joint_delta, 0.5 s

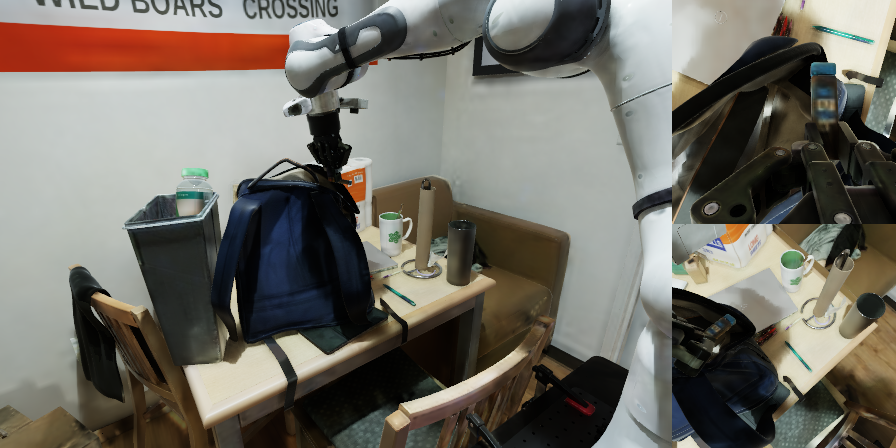R joints 2 27 8 -76 -16 103 -93, 704 39 379, 6 -21 -98, -98 -22 -1, 19. Camera -61 516 588, 80 -49 -35, -54 -84 -4

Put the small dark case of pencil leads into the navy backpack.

R415652552702711404403481
